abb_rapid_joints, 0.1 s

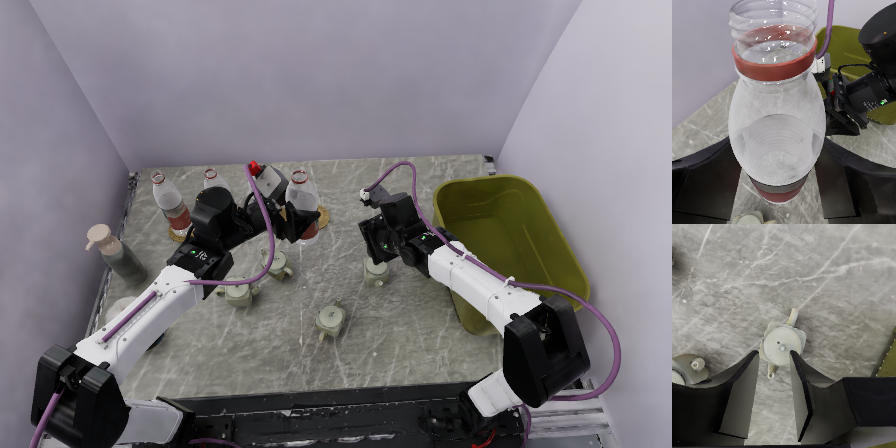R joints 25 88 64 -23 -2 -1, 359 -129 152, 61 32 -72, 46 -89 0, 30. L joints -27 82 63 15 29 2, 367 25 324, 55 -83 -5, -83 -55 -1, 61. Camera -124 -5 955, 57 -4 -82, -6 -100 0
T_ROB_R: MoveAbsJ [25.0,87.6,63.9,-22.6,-1.5,-0.7], vmax, fine, tool0;
T_ROB_R: g_MoveTo 30.4;
T_ROB_L: MoveAbsJ [-27.4,81.8,63.3,14.7,28.6,2.4], vmax, fine, tool0;
T_ROB_L: g_MoveTo 61.4;

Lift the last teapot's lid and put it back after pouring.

T_ROB_R: MoveAbsJ [24.2,89.4,61.9,-20.0,-0.9,-0.1], vmax, fine, tool0;
T_ROB_R: g_MoveTo 29.6;
T_ROB_L: MoveAbsJ [-27.4,81.7,63.3,14.7,28.6,2.4], vmax, fine, tool0;
T_ROB_L: g_MoveTo 56.5;
